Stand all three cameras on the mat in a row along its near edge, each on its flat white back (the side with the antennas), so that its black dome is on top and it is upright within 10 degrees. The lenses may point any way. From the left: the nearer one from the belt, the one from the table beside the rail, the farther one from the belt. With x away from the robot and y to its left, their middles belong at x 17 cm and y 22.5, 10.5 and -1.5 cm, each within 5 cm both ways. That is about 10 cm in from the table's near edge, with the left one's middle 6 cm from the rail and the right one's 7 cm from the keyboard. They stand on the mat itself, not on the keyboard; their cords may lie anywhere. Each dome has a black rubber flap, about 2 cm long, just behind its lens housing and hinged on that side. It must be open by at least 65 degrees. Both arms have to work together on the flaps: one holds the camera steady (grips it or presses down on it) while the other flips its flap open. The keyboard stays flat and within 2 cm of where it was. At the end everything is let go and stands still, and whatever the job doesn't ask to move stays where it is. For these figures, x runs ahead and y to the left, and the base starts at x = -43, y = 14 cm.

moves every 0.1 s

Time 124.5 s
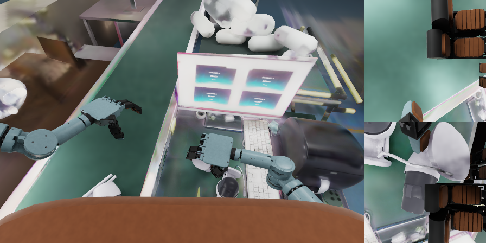C552 R523663326514597519575502434065e596625249 L442639352504598482515517597122e364559294 E500552

R499501498
R499501498501500499490
R498501498502500499490
R498501498
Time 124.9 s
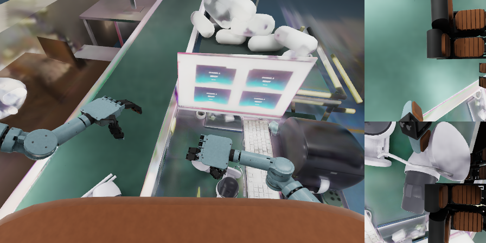C552 R523664326516597521575502434064e596625248 L442639352504598482515517597122e364559294 E500552

R499501498502500499490
R499501498
R498501497501500499490
R498501498502500498490
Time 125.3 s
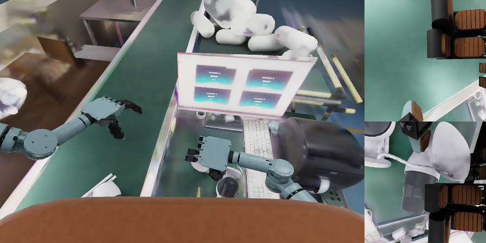C552 R522664325517596523575503434064e596625247 L442639352504598482515517597122e364559294 E500552

R499501498
R499501498501500499490
R499501498502500499490
R499501498
